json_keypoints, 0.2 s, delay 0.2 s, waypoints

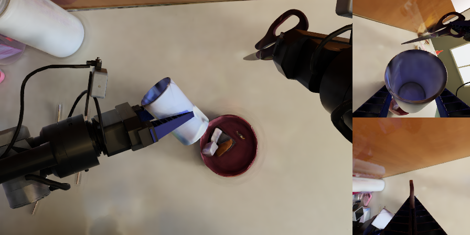R 464 -200 236, 58 44 -69, -3 -83 -56, 6. L 372 -29 140, 39 -86 -34, -34 -47 81, 66. Camera 303 -200 861, 7 24 -97, 2 -97 -24
{"right": {"points": [395.1, -253.0, 318.9, 464.6, -189.1, 243.7, 463.8, -210.5, 229.2]}, "left": {"points": [325.1, 74.1, 180.7, 356.9, -49.3, 175.2, 386.1, -8.5, 105.1]}}

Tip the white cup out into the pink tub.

{"right": {"points": [395.0, -253.9, 319.5, 463.5, -191.4, 242.7, 463.0, -208.5, 231.1]}, "left": {"points": [326.4, 98.3, 175.2, 369.1, -11.9, 144.3, 392.7, 14.5, 116.0]}}
